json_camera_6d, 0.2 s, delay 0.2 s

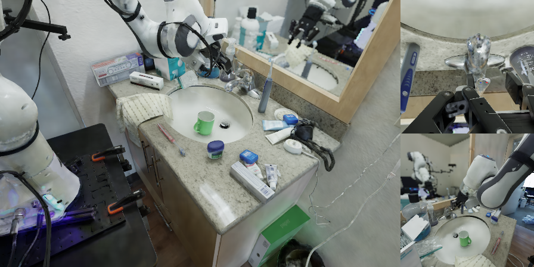R 93 -250 900, 48 36 80, -56 -58 59, 44. Camera 597, 1 -72 -70
{"arm": {"position": [0.093, -0.250, 0.900], "rotation": [-0.680, 0.729, 0.077, -0.557, -0.582, 0.593], "gripper": 0.044}}

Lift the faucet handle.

{"arm": {"position": [0.095, -0.251, 0.901], "rotation": [-0.681, 0.728, 0.080, -0.553, -0.583, 0.596], "gripper": 0.044}}
